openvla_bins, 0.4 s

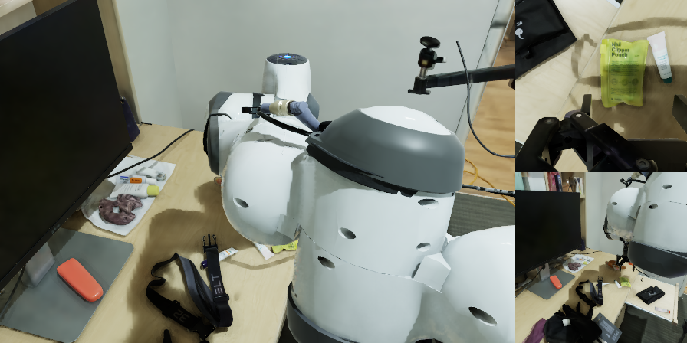R 51 75 981, 1 77 63, -96 17 -20, 78. Camera 779, 0 -77 -64

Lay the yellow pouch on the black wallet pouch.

128 164 155 127 127 127 212
